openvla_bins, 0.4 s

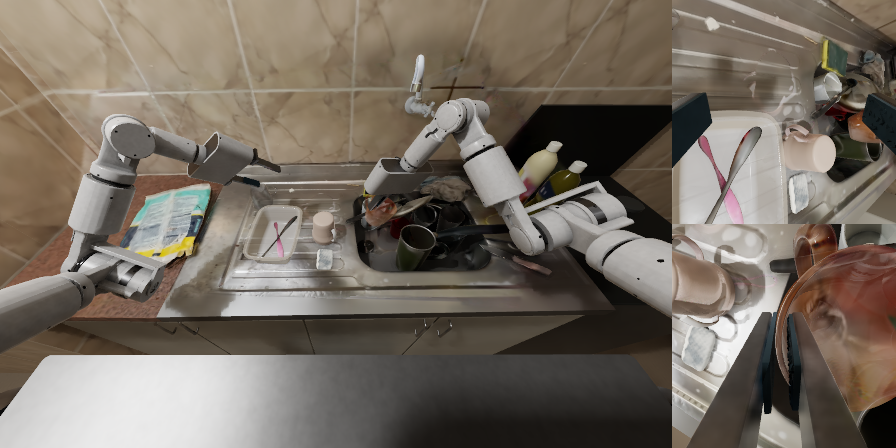R 115 -56 693, -34 48 81, 89 -10 44, 6. L -213 -144 678, 60 10 80, 78 -33 -54, 94. Base. Head 0 49. Camera 614, 0 -66 -75

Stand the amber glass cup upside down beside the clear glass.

102 104 110 117 89 206 3 158 141 113 119 177 83 254 128 128 128 128 128
